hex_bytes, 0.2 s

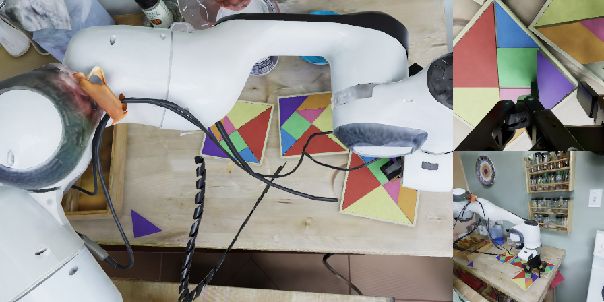R 140 839 221, 0 100 0, 85 0 53, 47. Camera 856, -22 93 30, 97 23 0

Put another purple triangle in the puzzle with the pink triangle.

8038257F780080080076D
